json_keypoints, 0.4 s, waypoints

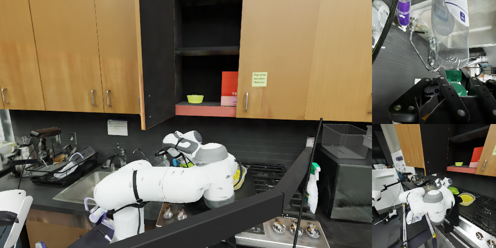R 481 217 394, 13 85 -51, -99 14 -2, 30. Camera -487 -521 861, 85 48 -22, 49 -87 0
{"arm": {"points": [464.9, 114.7, 454.4, 505.6, 213.3, 394.2, 456.3, 220.5, 393.2]}}

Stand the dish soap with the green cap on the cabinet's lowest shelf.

{"arm": {"points": [466.0, 29.5, 573.4, 522.4, 124.1, 524.7, 504.5, 133.1, 525.7]}}
